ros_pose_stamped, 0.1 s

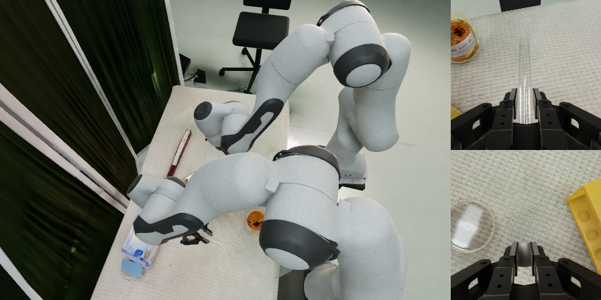R 426 -165 65, -27 -14 -95, -44 90 -1, 14. L 433 189 78, -64 12 -76, 20 98 -1, 19. Camera 319 378 1002, 12 -51 -85, -97 -24 0
right_pose: {position: {x: 0.4257, y: -0.1650, z: 0.0649}, orientation: {x: 0.224, y: -0.962, z: 0.038, w: 0.151}}
right_gripper: {position: 0.0138}
left_pose: {position: {x: 0.4325, y: 0.1893, z: 0.0780}, orientation: {x: -0.095, y: -0.933, z: -0.029, w: 0.345}}
left_gripper: {position: 0.0186}

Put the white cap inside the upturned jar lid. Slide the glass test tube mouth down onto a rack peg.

right_pose: {position: {x: 0.4270, y: -0.2147, z: 0.0745}, orientation: {x: 0.237, y: -0.959, z: 0.037, w: 0.154}}
right_gripper: {position: 0.0002}
left_pose: {position: {x: 0.4299, y: 0.1582, z: 0.1161}, orientation: {x: -0.046, y: -0.930, z: 0.001, w: 0.363}}
left_gripper: {position: 0.0004}
